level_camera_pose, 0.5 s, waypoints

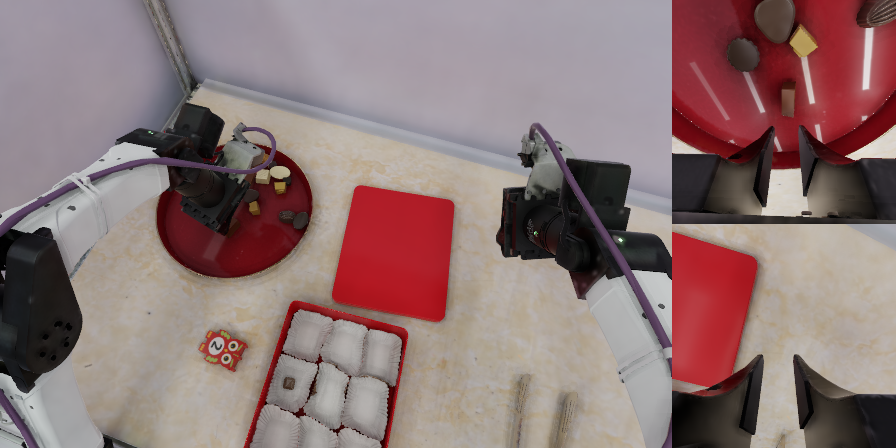R 277 614 301, -5 76 65, 100 0 8, 32. L -215 696 364, 15 96 22, 83 0 -56, 25. Camera 750, 0 89 46, 100 0 0
R569653325495576565600500508032 L446674341515596522583500444025

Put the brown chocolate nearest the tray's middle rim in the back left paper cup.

L448671344519595526582499442026
